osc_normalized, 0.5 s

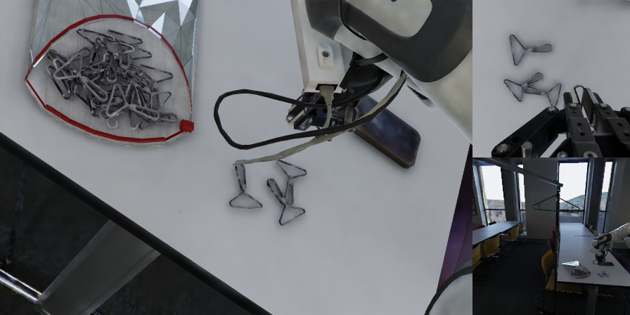R 658 -312 90, -1 -1 -100, 99 -17 -1, 12. Camera 302 210 696, 38 -52 -76, -22 -85 47

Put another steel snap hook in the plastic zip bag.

[0.002, 0.044, -0.001, 0.002, -0.015, 0.061, 1.00]
